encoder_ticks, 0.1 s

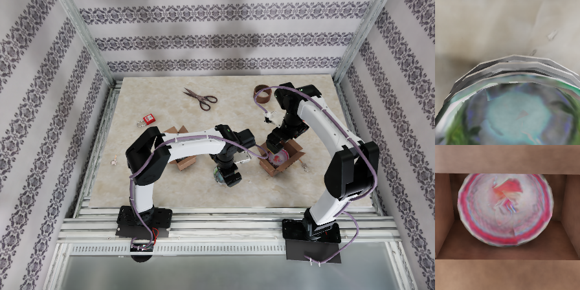R joints 21 97 87 -81 0 -22, 275 -194 161, -1 -1 -100, 68 -73 0, 92. L joints -55 108 78 -61 0 0, 187 19 65, 0 1 -100, -83 -55 -1, 92. Camera -193 -7 925, 50 6 -87, 9 -100 -2
2291,3147,3035,1127,2048,1802,92,1428,3274,2939,1356,2050,2046,92

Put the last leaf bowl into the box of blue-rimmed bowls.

2291,3147,3035,1127,2048,1802,93,1429,3278,2936,1360,2052,2053,93
